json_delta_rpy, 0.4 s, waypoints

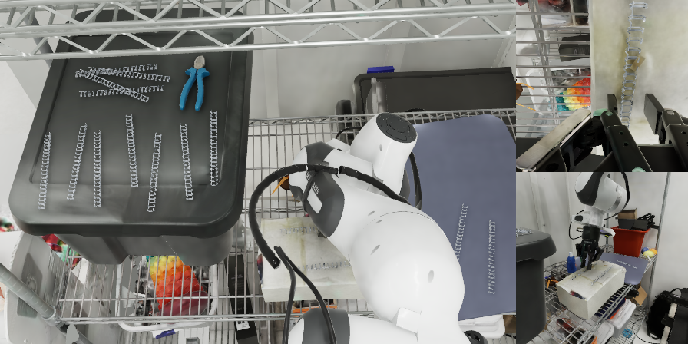R 670 -63 126, -2 29 -96, -100 -6 0, 32. Camera 149 -4 1150, 54 7 -84, 4 -100 -6

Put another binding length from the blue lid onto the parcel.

{"arm": {"position": {"x": 21.8, "y": -29.0, "z": 37.9}, "rotation": {"roll": 0.3, "pitch": 0.0, "yaw": -6.6}}}
